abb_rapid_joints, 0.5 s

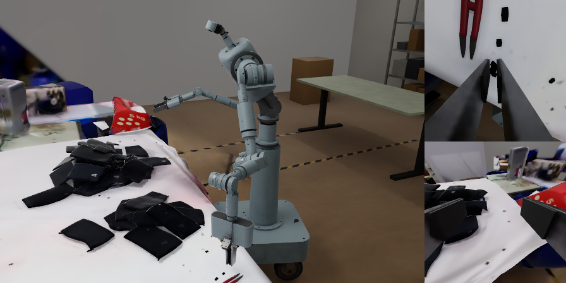R joints 117 -72 -78 -115 25 39 -4, 641 -425 259, 94 1 -34, 0 -100 -1, 88. L joints -118 -60 36 -75 -22 96 -1, 274 907 39, 0 1 -100, 82 -57 0, 10. Base. Head 0 66. Camera 411 2030 912, -6 -94 -34, -100 6 0
T_ROB_R: MoveAbsJ [116.7,-71.8,-78.5,-114.7,24.8,39.4,-3.9], vmax, fine, tool0;
T_ROB_R: g_MoveTo 87.7;
T_ROB_L: MoveAbsJ [-118.5,-59.5,35.6,-75.1,-22.3,96.4,-1.1], vmax, fine, tool0;
T_ROB_L: g_MoveTo 9.8;
Set_base [0.0,0.0,0.0];
Set_head [0.0,66.0];

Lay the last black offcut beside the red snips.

T_ROB_R: g_MoveTo 87.5;
T_ROB_L: MoveAbsJ [-118.4,-59.8,36.2,-73.1,-22.2,93.9,-0.9], vmax, fine, tool0;
T_ROB_L: g_MoveTo 0.0;
Set_head [0.0,65.9];
